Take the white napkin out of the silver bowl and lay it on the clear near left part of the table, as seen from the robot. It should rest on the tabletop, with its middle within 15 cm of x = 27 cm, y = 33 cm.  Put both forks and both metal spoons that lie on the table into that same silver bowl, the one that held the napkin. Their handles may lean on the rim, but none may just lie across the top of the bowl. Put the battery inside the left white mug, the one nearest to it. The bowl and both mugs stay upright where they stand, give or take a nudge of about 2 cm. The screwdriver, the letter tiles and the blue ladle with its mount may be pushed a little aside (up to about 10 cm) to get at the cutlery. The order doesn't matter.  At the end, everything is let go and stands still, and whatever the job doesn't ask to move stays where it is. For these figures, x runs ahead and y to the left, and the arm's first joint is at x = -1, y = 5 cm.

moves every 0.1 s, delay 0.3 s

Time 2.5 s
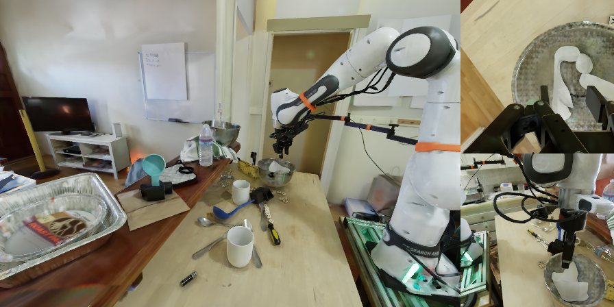C520 R577590490523596517423529443046e622476387

R496498507
R497497505
R498499504
R500500503
R500501502
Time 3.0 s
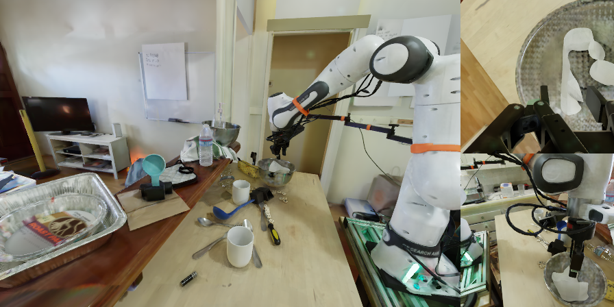C520 R576592494523596518422529444046e618479391

R500502501
hold
hold
hold
hold
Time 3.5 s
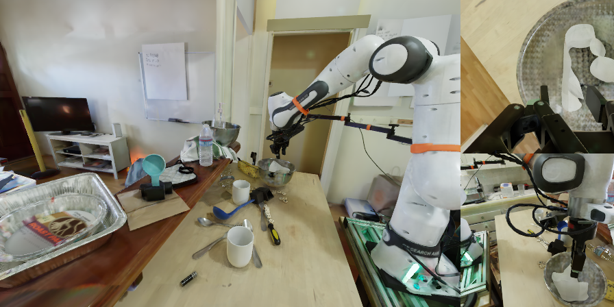C520 R576592495522596518423529444046e618479391

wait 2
R500512502500499500500
R501525504500498500500
R504540507
R507551507499498499500
R509548506
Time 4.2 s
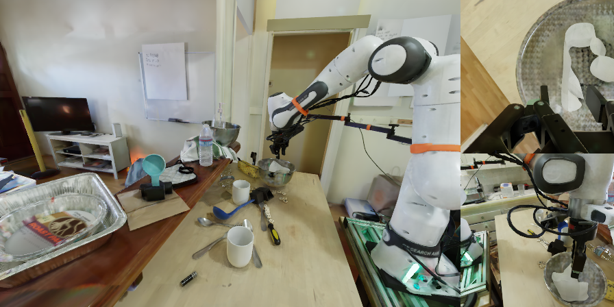C520 R575593496522596518423529443046e616480392

R509541504
R506524502500499500460
R504511499500499501460
R502501498500500501460
R502497496500500501468
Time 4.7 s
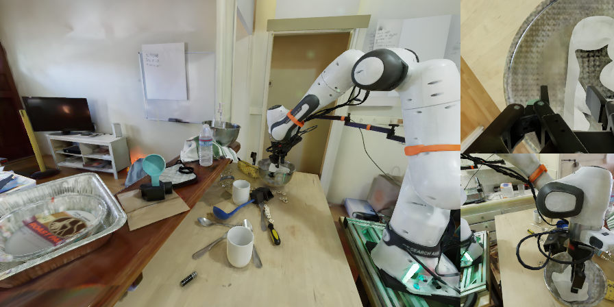C520 R578609499523596518424529442042e611484397

R502497496500500501479
R502498496500500501488
R502497496
R502497495
R502498495
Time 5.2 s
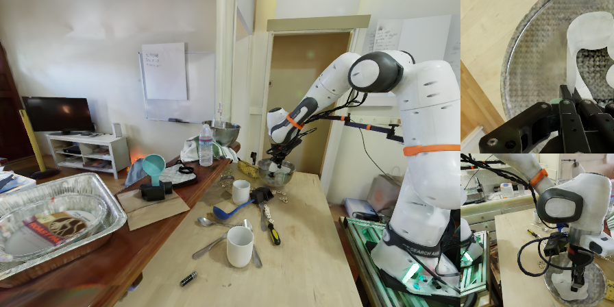C520 R578610499523596519424529441004e611485398

R502499496
R501489497
R501478498
R500457499
R502439498
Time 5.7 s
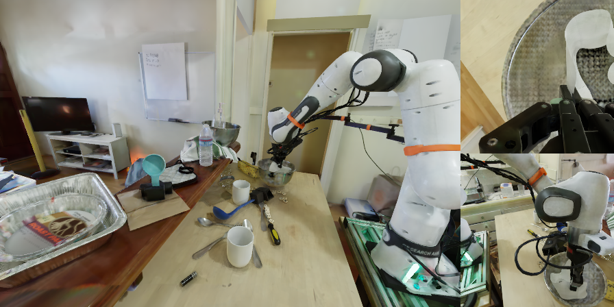C520 R578609498522596518424529442004e612484397

R503426497
R502419498499500497496
R501429499499500497496
R501442499499500496496
R501466500499501496496
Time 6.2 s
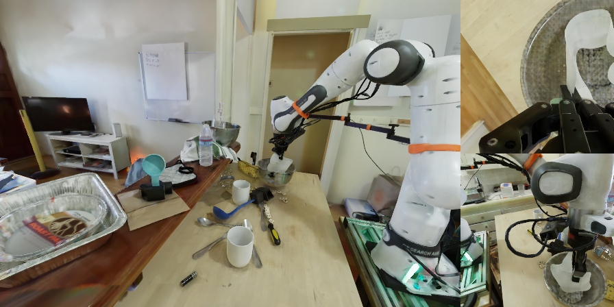C520 R578590498519596519424527441004e618479392

R501484501499501495496
R501495503499501495496
R501500503499501495496
R500499504499501495496
R500499504499501495496
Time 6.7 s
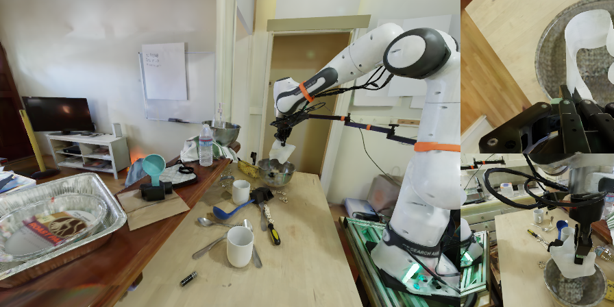C520 R578576497518596519424526441004e624476387

R499499506500501496496
R499500506501500497496
R500500506
R501500503
hold
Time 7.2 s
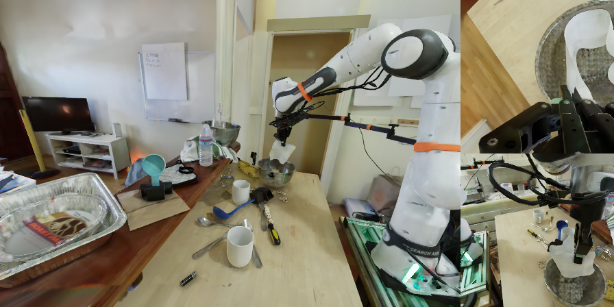C520 R578575498521596518424528441004e623476388

hold
hold
R500499498
R500499498
R500499498
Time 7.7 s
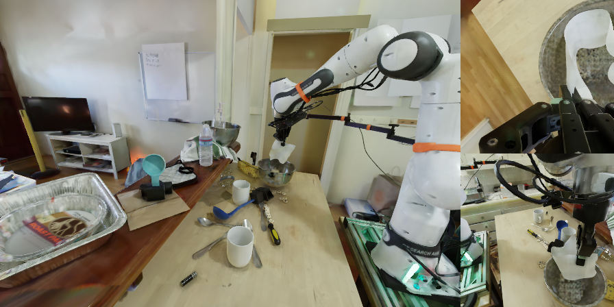C520 R578576499523596518425529441004e621477388

R500499498
R500499498
R501500498
R501500498
R501500498
R501500498
R501500498
R501501498
R501501498
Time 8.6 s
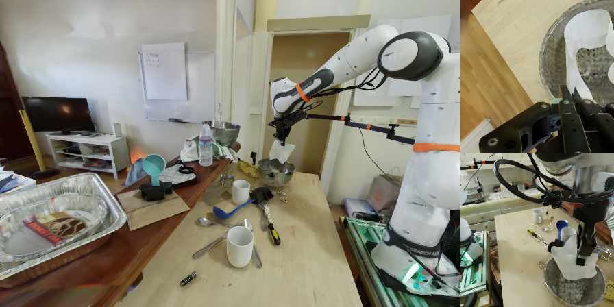C520 R578575499522596519424529441004e622477388

R501501498
R500501499
hold
hold
hold
R497493483
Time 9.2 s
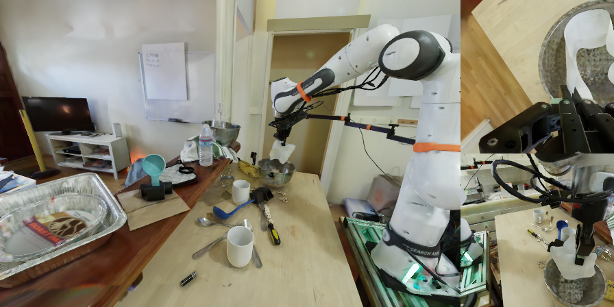C520 R578575498522596518424529441004e622476387

R496486466
R494480438499500501496
R494477417498500502496
R495484402497500504496
R497493396497500505496
R499507396496500505496
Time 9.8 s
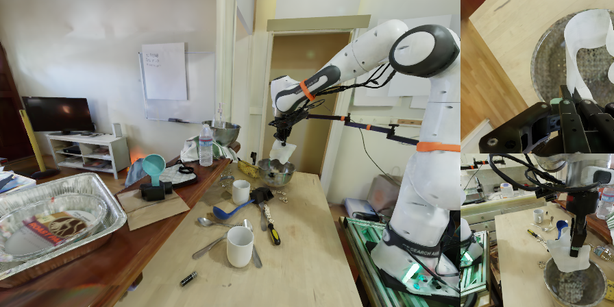C520 R576572486522596518424529441004e628474381

R501517397496500505496
R501523399496500505496
R499525400496501505496
R495525401496501507496
R492524402496501508496
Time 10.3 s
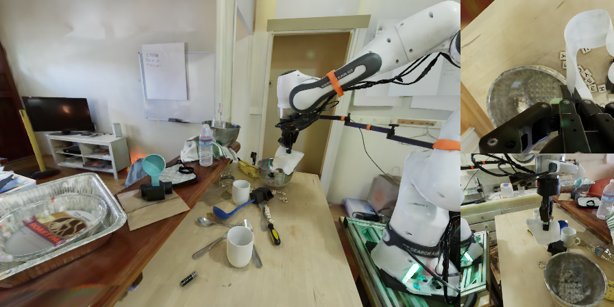C520 R573574450519597514424523440004e645470367

R490524403496501509496
R490523404496501509496
R490523404496501509496
R489522404496502509496
R489522404496502509496
